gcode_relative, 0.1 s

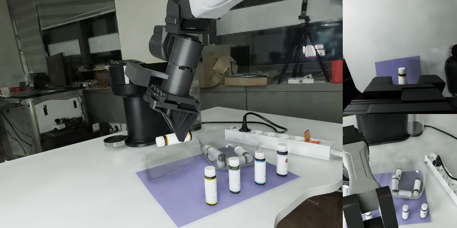R 494 77 137, 21 30 -93, 97 -14 18, 20. Camera 71 313 294, 87 -45 -22, -47 -88 -9

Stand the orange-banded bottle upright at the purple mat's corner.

G91 G1 X-0.2 Y10.6 Z-6.5 A0.4 B-0.3 C1.4 S9.2
